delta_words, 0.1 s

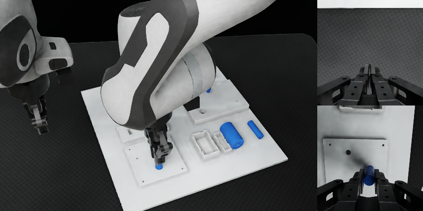R 1 644 485, 8 99 -11, 36 -13 -92, 15. L -237 590 515, 0 100 0, 36 0 -93, 1. Camera 700, 0 72 70, 100 0 0

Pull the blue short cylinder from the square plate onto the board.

R right 2 up 1 near 3 tipaway 4 tipleft 3 close 15 L right 0 close 1
